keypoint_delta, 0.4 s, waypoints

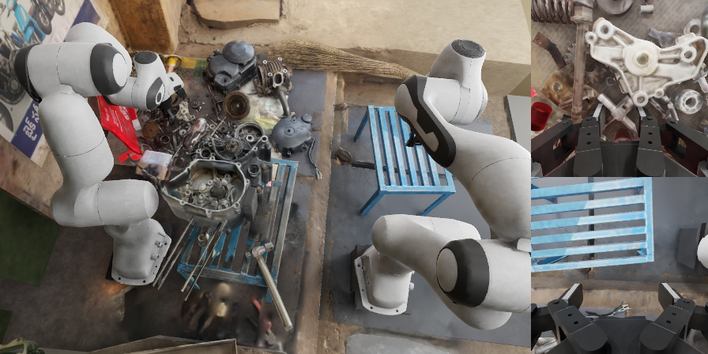R 439 901 571, -1 100 0, -10 0 -100, 85. L -353 1199 808, 0 100 -1, 59 0 -80, 33. Camera 1219, 2 91 42, 100 -2 0

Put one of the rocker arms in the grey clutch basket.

R500500500 L496432497481501528519500474
